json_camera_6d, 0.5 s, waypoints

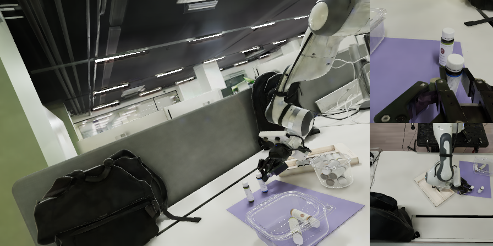R 306 217 783, -68 65 -34, -38 8 92, 23. Camera 413, -36 -93 -5
{"arm": {"position": [0.306, 0.217, 0.783], "rotation": [-0.629, -0.754, -0.192, -0.379, 0.082, 0.922], "gripper": 0.023}}

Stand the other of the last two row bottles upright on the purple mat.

{"arm": {"position": [0.310, 0.225, 0.777], "rotation": [-0.629, -0.754, -0.190, -0.391, 0.096, 0.915], "gripper": 0.046}}
